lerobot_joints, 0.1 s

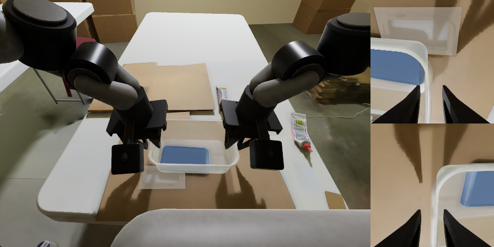R joints -70 70 -65 -142 -15 -29 -74, 301 -50 50, -1 14 -99, -1 99 14, 25. L joints -92 80 -86 -132 -23 -43 -56, 301 125 51, 5 -16 -99, 0 99 -16, 25. Torso joints 400. Base. Camera 63 56 365, 69 -1 -73, 0 -100 1
{"right_j1.pos": -69.7, "right_j2.pos": 70.3, "right_j3.pos": -65.0, "right_j4.pos": -142.0, "right_j5.pos": -15.5, "right_j6.pos": -28.6, "right_j7.pos": -74.3, "right_grip.pos": 28, "left_j1.pos": -91.8, "left_j2.pos": 79.9, "left_j3.pos": -86.1, "left_j4.pos": -132.0, "left_j5.pos": -22.9, "left_j6.pos": -43.0, "left_j7.pos": -56.1, "left_grip.pos": 28, "t1.pos": 400.0, "forward.pos": 0.0, "left.pos": 0.0, "turn_left.pos": 0.0}

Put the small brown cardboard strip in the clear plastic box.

{"right_j1.pos": -71.6, "right_j2.pos": 71.7, "right_j3.pos": -63.4, "right_j4.pos": -141.9, "right_j5.pos": -11.4, "right_j6.pos": -30.0, "right_j7.pos": -74.7, "right_grip.pos": 29, "left_j1.pos": -93.6, "left_j2.pos": 80.6, "left_j3.pos": -85.1, "left_j4.pos": -132.0, "left_j5.pos": -18.7, "left_j6.pos": -44.3, "left_j7.pos": -58.1, "left_grip.pos": 29, "t1.pos": 400.0, "forward.pos": -0.2, "left.pos": 0.0, "turn_left.pos": 0.0}
